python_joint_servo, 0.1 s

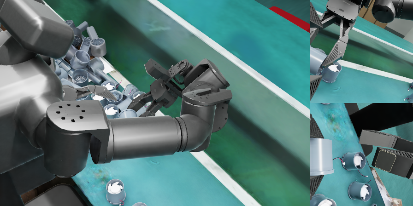R joints -78 -22 107 -68 -42 -23 87, 309 16 119, -70 28 -66, 44 90 -9, 55. L joints -79 60 -126 -165 43 55 62, 251 30 184, 73 -53 -43, -63 -28 -73, 79. Camera -176 -736 1137, 42 54 -72, 79 -61 0
right.servo_j([-1.362, -0.387, 1.869, -1.195, -0.727, -0.410, 1.522])
right.gripper.move(0.055)
left.servo_j([-1.370, 1.039, -2.192, -2.887, 0.749, 0.959, 1.080])
left.gripper.move(0.079)

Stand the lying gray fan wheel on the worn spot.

right.servo_j([-1.358, -0.433, 1.872, -1.232, -0.796, -0.325, 1.504])
right.gripper.move(0.041)
left.servo_j([-1.388, 1.024, -2.213, -2.879, 0.767, 0.944, 1.099])
left.gripper.move(0.080)
